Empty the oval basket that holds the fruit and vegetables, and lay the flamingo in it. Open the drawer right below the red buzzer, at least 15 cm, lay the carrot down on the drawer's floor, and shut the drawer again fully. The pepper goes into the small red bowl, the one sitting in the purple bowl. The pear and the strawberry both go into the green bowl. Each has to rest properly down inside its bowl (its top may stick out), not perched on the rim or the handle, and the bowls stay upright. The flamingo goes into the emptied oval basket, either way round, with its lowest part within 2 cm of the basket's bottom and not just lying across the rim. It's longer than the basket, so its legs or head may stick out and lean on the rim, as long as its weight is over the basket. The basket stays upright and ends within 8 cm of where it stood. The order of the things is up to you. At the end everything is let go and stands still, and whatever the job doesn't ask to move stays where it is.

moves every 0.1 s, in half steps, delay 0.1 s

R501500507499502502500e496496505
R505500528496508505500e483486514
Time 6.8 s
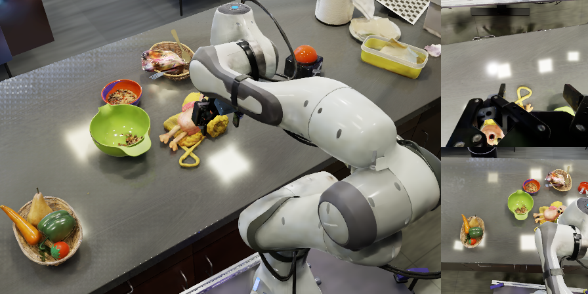C547 R500719468490599498410490458088e564651364

R515500561493520512500e462470532
R531500605489532519500e438450558
R556504648485546524500e416434588
R591512687484558528500e405424625
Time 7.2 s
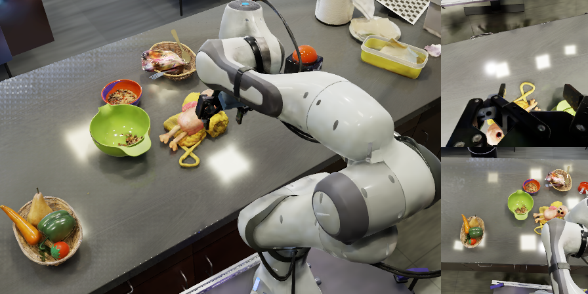C547 R503720475484599497407484467088e561648367

R637526718485568529500e403422659
R610524669488550519500e428442637
R653540675490556518500e441450657
R702554679493566517500e458464673
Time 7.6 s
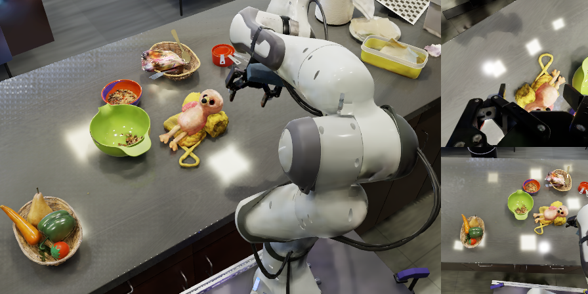C547 R520723500470595499405470498088e550640382

R666542639496552514500e473476639
R730562634497560512500e488486658
R784582618498570506500e509500672
R727566589498554504500e511504636
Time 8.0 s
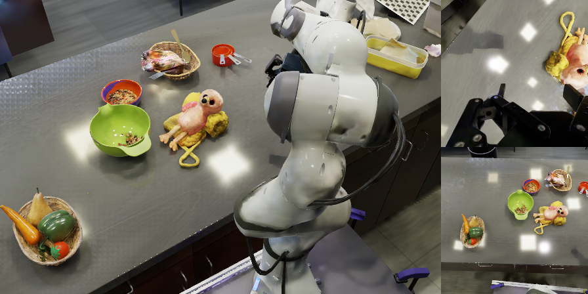C547 R550731519465593509411464528088e547636401

R776584562498560499500e530516648
R804596533497564497500e547530649
R734574523500550496500e540526615
R759584490498550495500e555536615
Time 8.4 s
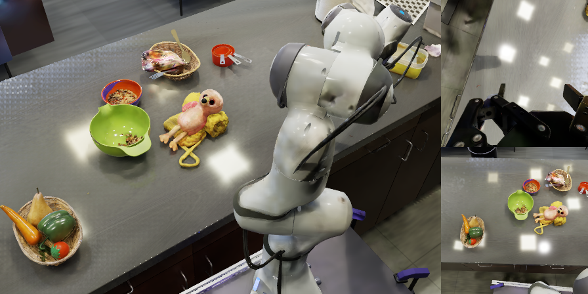C547 R591744525470593519425464556088e550638419

R758586468496550489500e563544606
R693562477497536492500e550536580
R689562460497534492500e554540571
R661552460497530492500e550538561
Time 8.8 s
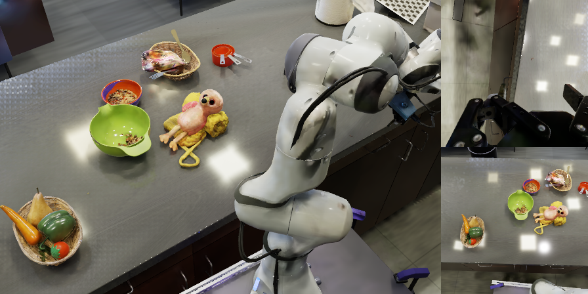C547 R625756519479595523439469573088e557642431

R632540467499524493500e541532546
R588524483501514494500e530522532
R548510501502506496500
R523500512
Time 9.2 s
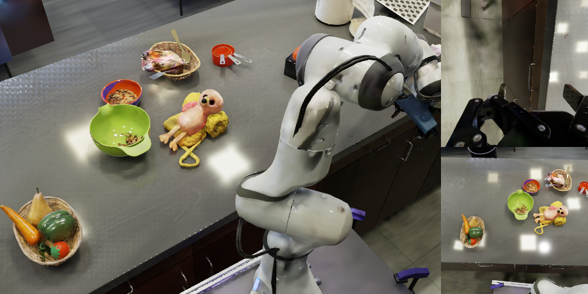C547 R642762512484596524448472580088e563646437

R513494514
R512494514
R510496511
R509498508
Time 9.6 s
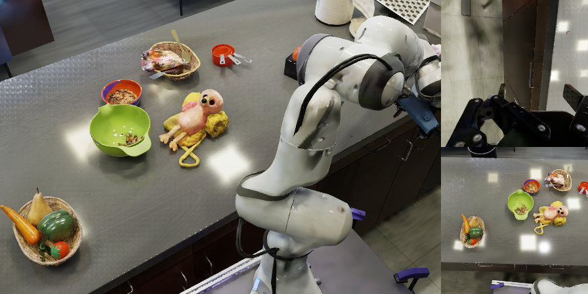C547 R644762513485596524448472581088e563646438

R507502505
R504502502
hold
hold
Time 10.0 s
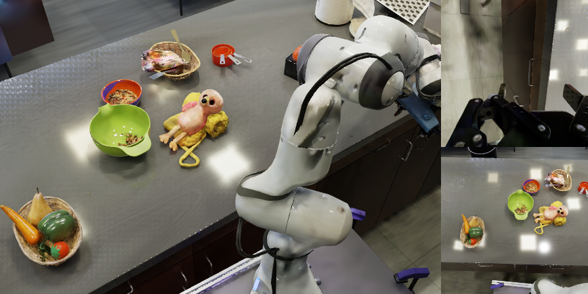C547 R645762514485596525448471580088e563647438

hold
hold
hold
hold
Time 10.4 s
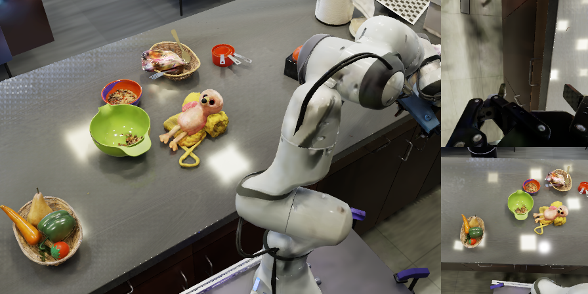C547 R645762513486596525448472580088e564647439

hold
R499516506500500500460
R502536512500500500460
R507562520510500507460
R510586528520500513460
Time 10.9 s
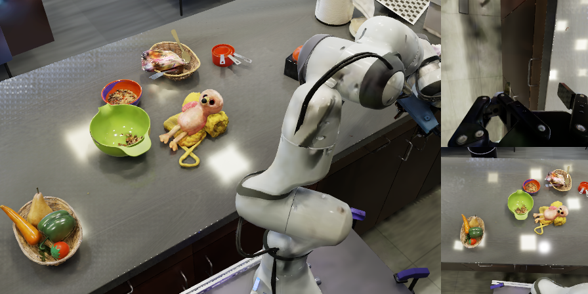C547 R644763515485595526448470580070e564648440

R513576521519500512464
R520580519522500514473
R519580526527500518483
R513560525522500514492
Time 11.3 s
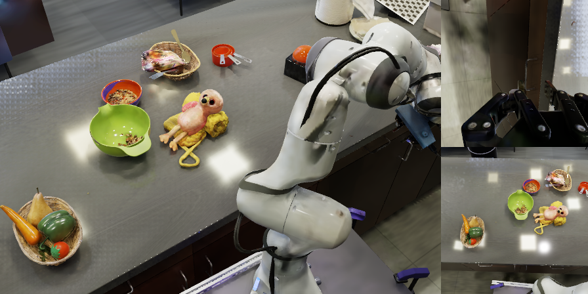C547 R645775518478590537451457576033e570653444

R512568527525498517500
R508572532528498521500
R505556528523498518500
R508566527526496520500
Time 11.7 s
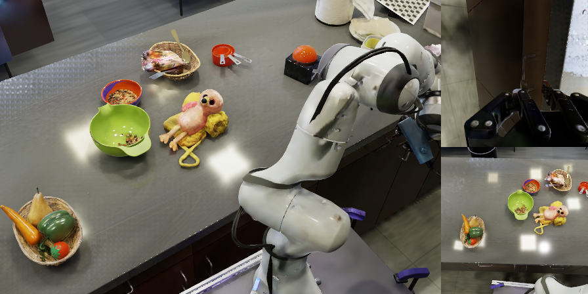C547 R646785522471582549456443569029e578660448

R505572533530496522500
R504556530525496517500
R500564535525498517500
R494560539524498519500
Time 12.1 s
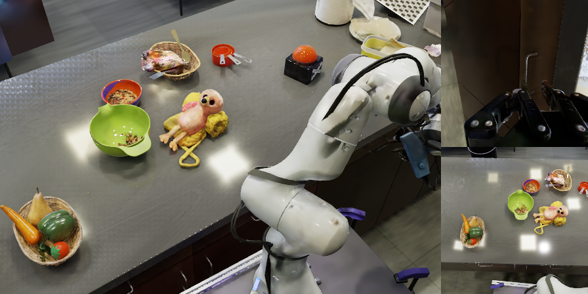C547 R646795525463571560462430560029e587668450

R491552542524498519500
R488548538518496514500
R488540532513496510500
R487530529508496508500
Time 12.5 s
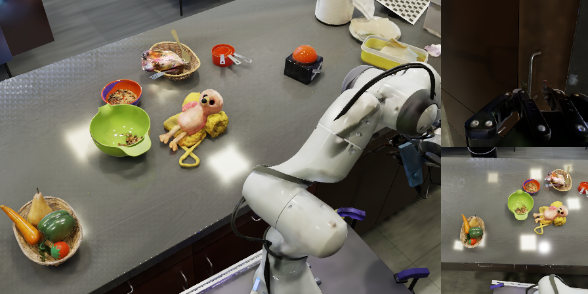C547 R645802531458561568468421551029e594677451

R486522527507498505500
R488516523505498504500
R488514517505498504500
R490514513
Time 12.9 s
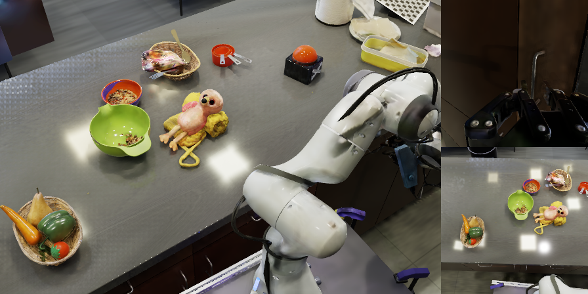C547 R643806535457557570469418548029e596681453

R491516511
R489516510502498505500
R491514507
R492510503
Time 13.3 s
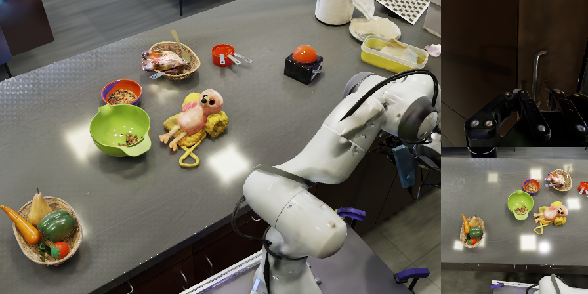C547 R643807537457556571470417547029e596683453

R494506499
R496502500
R494502499
R494502498
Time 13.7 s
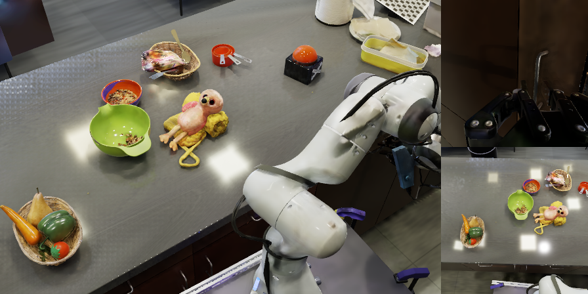C547 R642808537456555571470417546029e597684453

R496504498
R497504497
hold
hold
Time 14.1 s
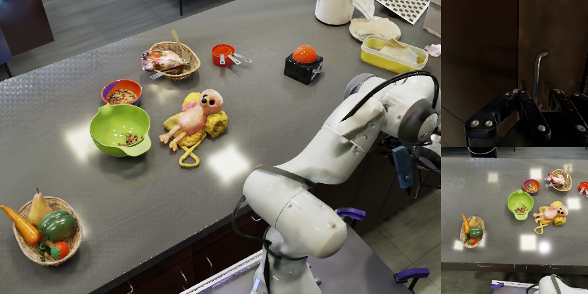C547 R642808537455555571471416546029e597685453

hold
hold
R500496496498498499470
R500494496498498499470
R509494480498498499473
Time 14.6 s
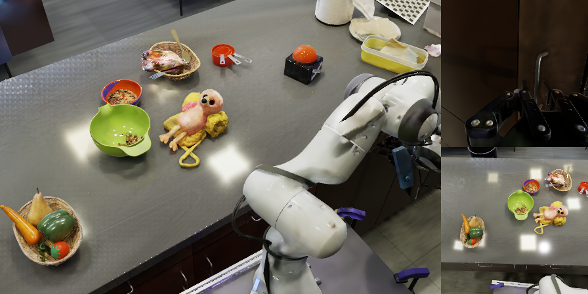C547 R642808537455554571471416546022e597685453

R518496464498498499483
R534498441490500493492
R548500418483500488494
R548500418480500487494
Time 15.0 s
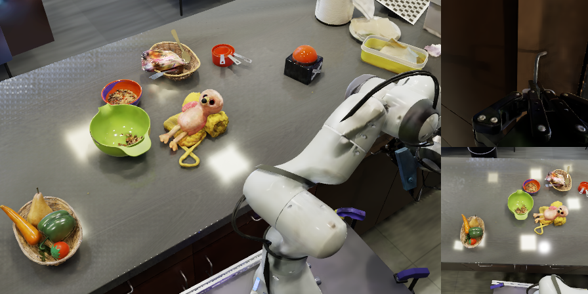C547 R644808534455555570470417546006e597684453

R554502410476502485494
R556502406473502482494
R548502418475504483494
R552502416471504481494
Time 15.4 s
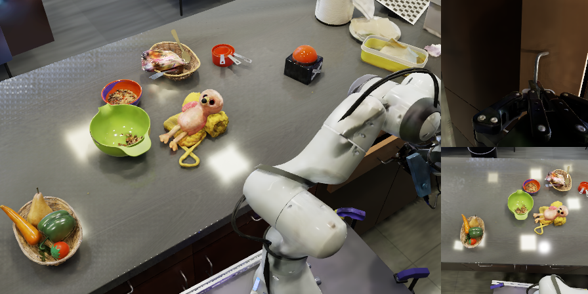C547 R651808523457563565465422552006e598683451

R552502414470504478494
R547502422472504479494
R548502418470504478494
R547500420470504478494
